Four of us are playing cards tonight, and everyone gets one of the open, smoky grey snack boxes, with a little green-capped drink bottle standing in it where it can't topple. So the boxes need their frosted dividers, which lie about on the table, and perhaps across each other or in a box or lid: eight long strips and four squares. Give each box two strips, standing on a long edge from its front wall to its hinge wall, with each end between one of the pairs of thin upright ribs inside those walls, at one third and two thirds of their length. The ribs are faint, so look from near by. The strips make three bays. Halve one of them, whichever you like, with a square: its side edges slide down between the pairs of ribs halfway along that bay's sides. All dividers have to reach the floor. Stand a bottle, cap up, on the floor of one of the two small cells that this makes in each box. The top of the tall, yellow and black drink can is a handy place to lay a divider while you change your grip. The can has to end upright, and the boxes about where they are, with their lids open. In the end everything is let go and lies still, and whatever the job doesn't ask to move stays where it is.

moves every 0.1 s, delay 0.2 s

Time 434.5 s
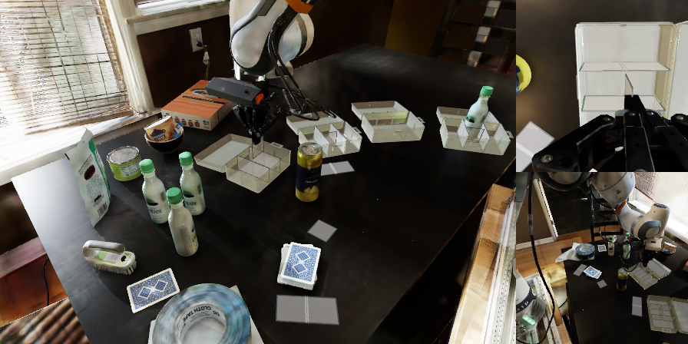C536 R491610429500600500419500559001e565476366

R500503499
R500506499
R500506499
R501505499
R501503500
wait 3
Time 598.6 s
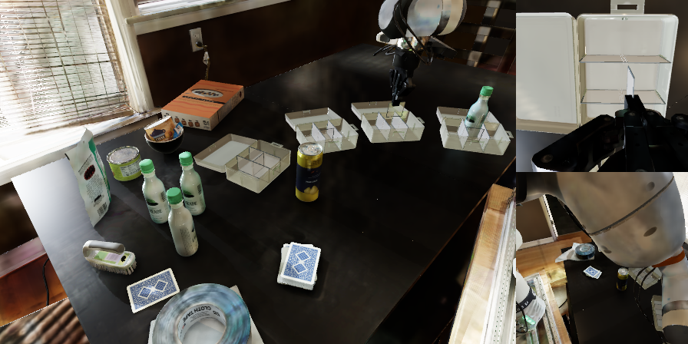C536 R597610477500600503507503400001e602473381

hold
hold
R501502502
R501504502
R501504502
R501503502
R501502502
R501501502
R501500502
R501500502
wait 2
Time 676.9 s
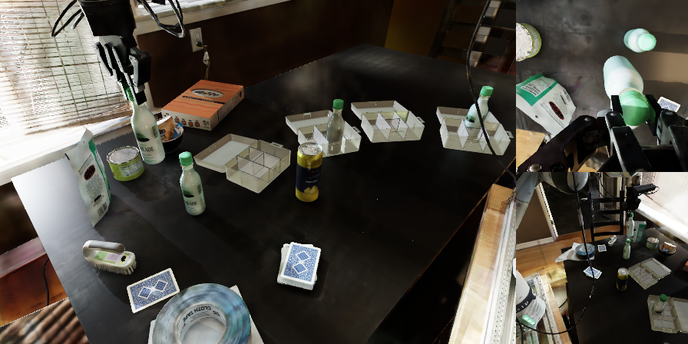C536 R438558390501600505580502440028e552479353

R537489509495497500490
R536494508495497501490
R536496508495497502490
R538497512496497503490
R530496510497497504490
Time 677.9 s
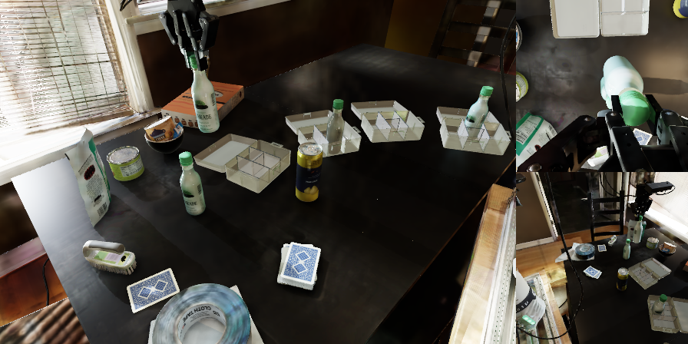C536 R466552407504600502580498440028e570464355

R529509512498497505490
R532512513498497505490
R525509510498497505490
R524514511498497505490
R523518511499497505490
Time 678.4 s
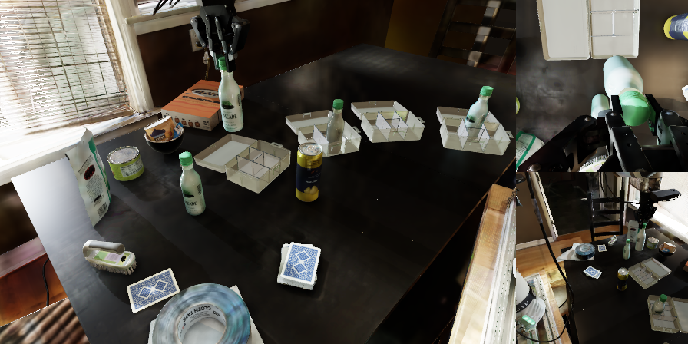C536 R479556414504600501580497440028e576460354

R524524512499497505490
R519519509499497504490
R518522510499497504490
R516523510499497505490
R516525511499497505490
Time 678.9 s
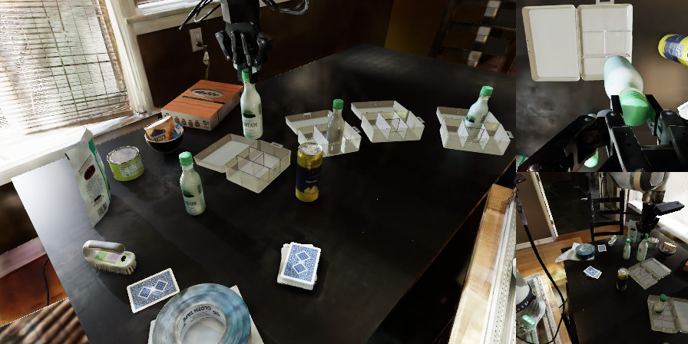C536 R490565420504600501580497440028e580459355

R514524510499497505490
R509522508499497504490
R502519506499497504490
R497517505500497504490
R495515505500497505490
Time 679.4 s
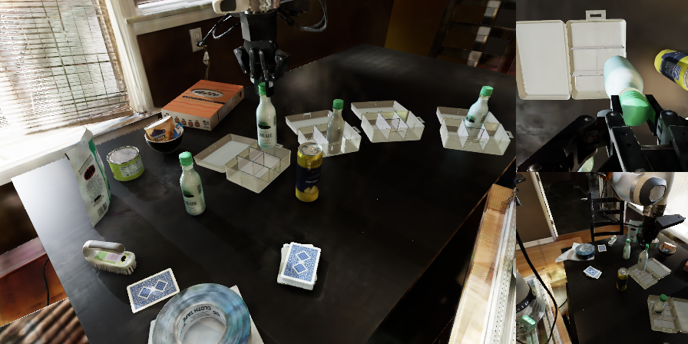C536 R498575423504600500580497440028e582459357

R495513506500497504490
R495511506500497504490
R495510507500497504490
R495510507500497504490
R495510507501497504490
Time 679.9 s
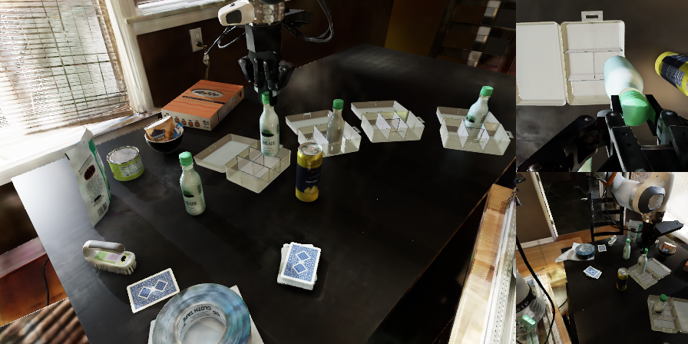C536 R499580423503600499580497440028e582460358

R494508507501496503490
R493505506501496503490
R492502506501496503490
R492501506501497503490
R492500506501497503490
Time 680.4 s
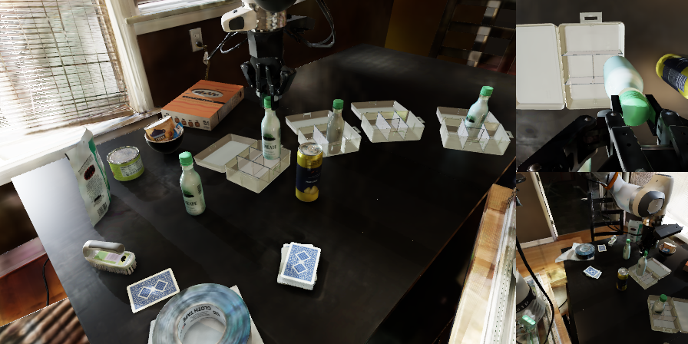C536 R500583424503600499580497440028e581461359

R492500506501497503490
R493500505500497503490
R495501504500498502490
R496500502
R496500501
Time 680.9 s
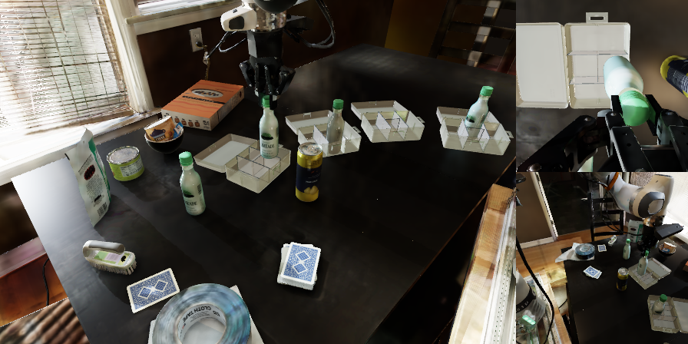C536 R499583425501600500581499441028e581461360

R496499500
R497499500
R498499501
hold
hold
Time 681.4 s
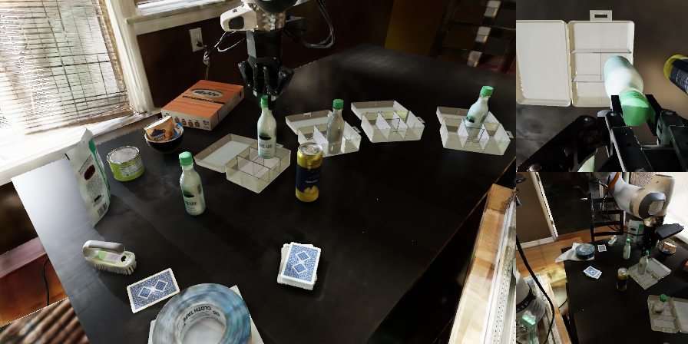C536 R498583425500600500582500442028e582461360

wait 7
R501501498
R502502497
R502503497
R502504496
R502505496
R502505495
R502504495
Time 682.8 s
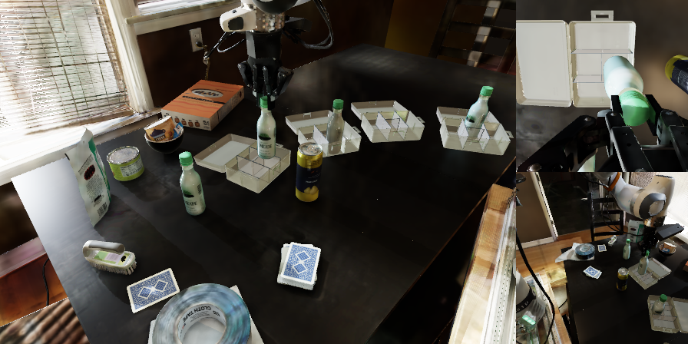C536 R498583425500600500582500442028e581462361

R502503496
R502502496
R502502496
R502502497
R502502497
R501501497
R501500498
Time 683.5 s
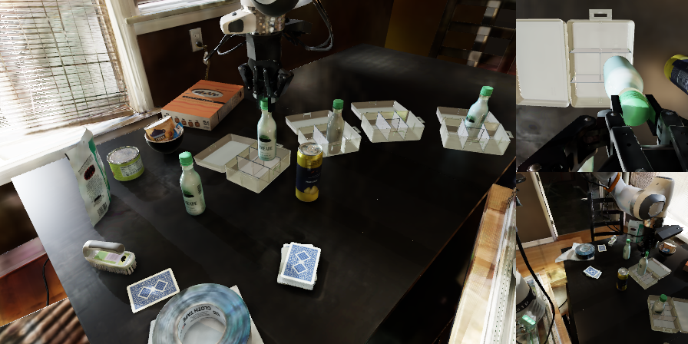C536 R498585425501600499582499442028e581462361

hold
hold
R499498500
R500498500
R500498500
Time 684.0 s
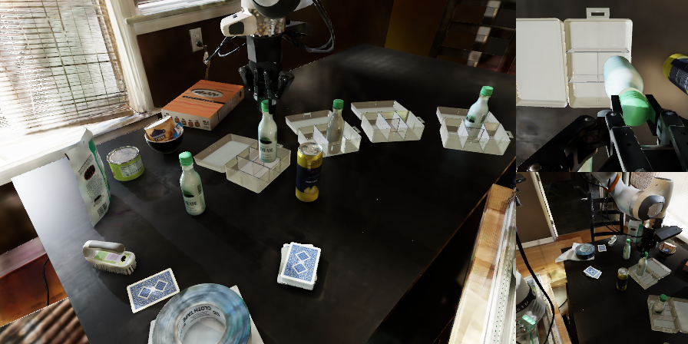C536 R499585424501600499581499442028e581462361

hold
hold
hold
hold
hold
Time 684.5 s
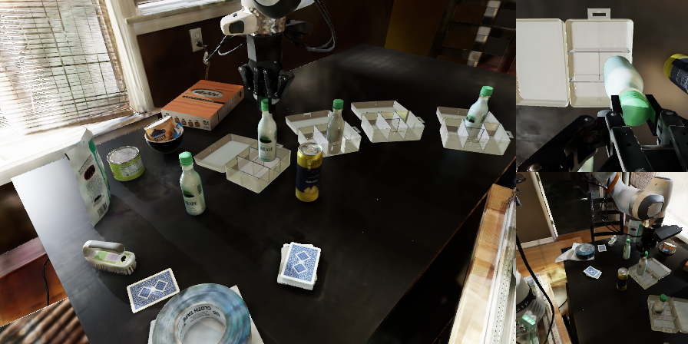C536 R498585424500600500581500442028e581462361

hold
R500503501
R500505501
R500508501
R500510501
R500511502
R499512502
R499511503
R498509504
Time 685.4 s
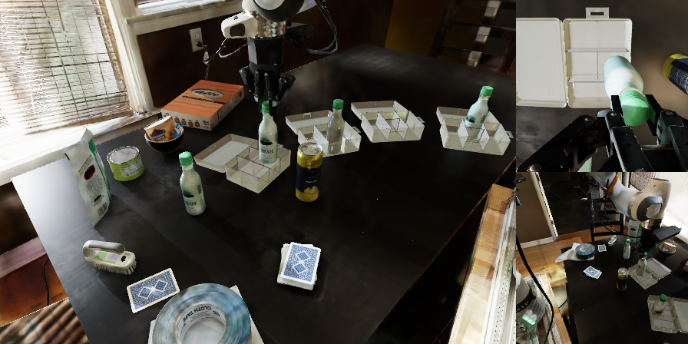C536 R499586423500600500581500442028e581462361

R498507504
R498506504
R498506504
R498506504
R497505503
R497504503
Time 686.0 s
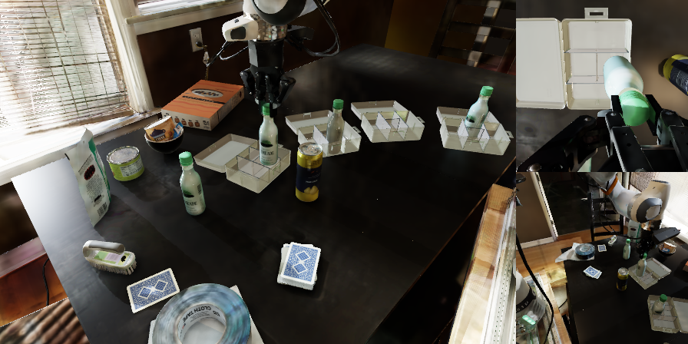C536 R499587424500600500581500442028e581462361

R497504502
R497504502
R498504502
R499504501
R499500501
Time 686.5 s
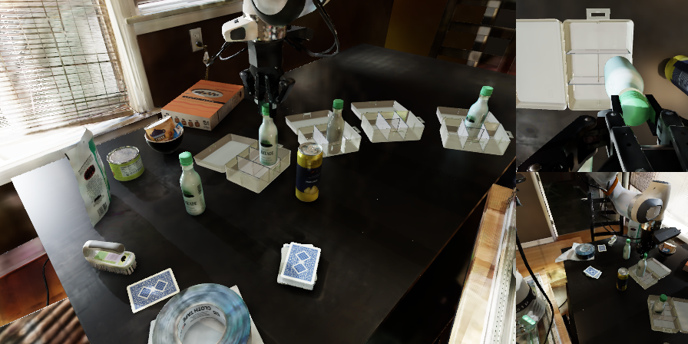C536 R499588424500600500581500442028e581462362

R499496501
R499493501
R500493500
R501494499
R503496498
